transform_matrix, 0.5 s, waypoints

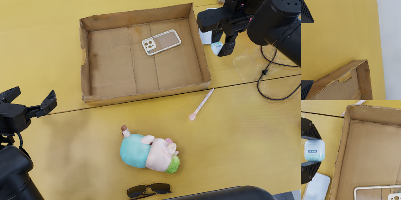R 545 -290 105, 0 -1 -100, 99 16 0, 46. L 480 331 126, 78 -24 -58, -28 -96 1, 108. Camera 154 25 769, 33 -6 -94, -17 -99 0
right matrix: -0.159 0.987 0.003 0.545 0.987 0.159 -0.012 -0.290 -0.012 0.001 -1.000 0.105; gripper: 0.046
left matrix: 0.556 -0.282 0.782 0.480 -0.156 -0.959 -0.235 0.331 0.816 0.009 -0.578 0.126; gripper: 0.108

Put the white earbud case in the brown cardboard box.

right matrix: -0.027 1.000 0.010 0.555 1.000 0.027 -0.003 -0.201 -0.003 0.010 -1.000 0.093; gripper: 0.002
